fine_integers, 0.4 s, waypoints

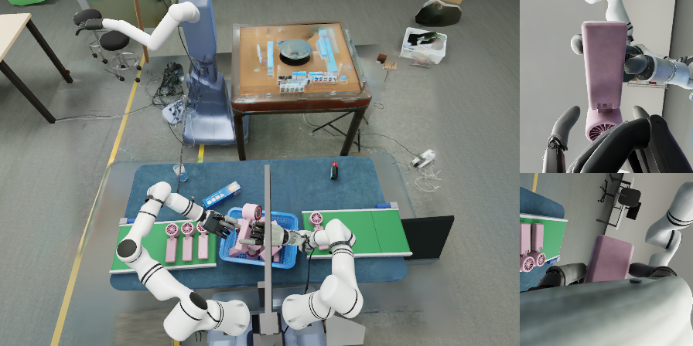R 233 63 392, -5 98 -20, -31 17 94, 48, tips 0 91 128, -13 128 154, -14 79 84, -31 80 76, -48 86 70. L 297 77 387, -10 -95 30, 0 -30 -95, 65, tips 18 80 135, 33 140 146, 27 79 92, 41 82 81, 57 89 63. Camera -125 12 1394, 54 -3 -84, -8 -100 -2
23291,6288,39235,-4002,22781,18794,4845,-40,9080,12751,-1254,12845,15429,-1418,7939,8388,-3086,8002,7599,-4788,8564,6968,29695,7665,38697,-1206,-18235,24819,6498,1757,7996,13522,3330,13955,14646,2744,7878,9242,4117,8170,8050,5714,8911,6328

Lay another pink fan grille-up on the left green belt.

23317,6271,39247,-3984,22785,18806,0,-42,9048,12787,-1254,12859,15431,-1418,7939,8387,-3088,8001,7605,-4788,8565,6968,28940,5971,39260,-1223,-17894,25060,7066,1754,8007,13514,3331,13949,14646,2744,7878,9242,4120,8170,8054,5713,8911,6325
